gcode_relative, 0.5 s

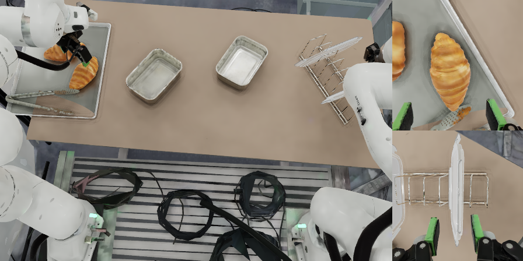R 395 -480 246, 31 -19 -93, -84 -51 -18, 36. L 493 424 106, 0 0 -100, -54 -84 0, 80. Camera -149 10 1114, 37 1 -93, 5 -100 1

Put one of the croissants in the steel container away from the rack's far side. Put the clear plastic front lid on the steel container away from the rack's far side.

T1 G91 G1 X-6.0 Y-0.4 Z-4.1 A-0.3 B-2.4 C-4.1 S35.8
T2 G91 G1 X-2.6 Y0.1 Z-6.2 A0.0 B0.4 C5.7 S80.2
